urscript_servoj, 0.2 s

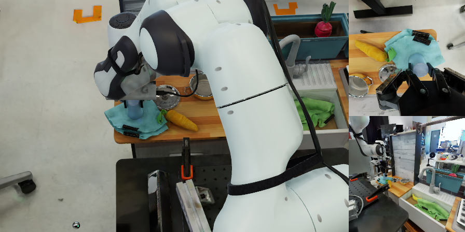R joints 23 57 4 -98 -10 155 34, 558 289 59, -1 -1 -100, 0 100 -1, 42. Camera -259 187 1207, 56 -1 -83, -2 -100 0
servoj([0.3932, 0.9881, 0.0726, -1.7129, -0.1672, 2.6973, 0.5884])
rq_move(130)

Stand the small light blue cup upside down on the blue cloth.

servoj([0.3940, 0.9985, 0.0705, -1.7058, -0.1696, 2.7191, 0.5886])
rq_move(250)
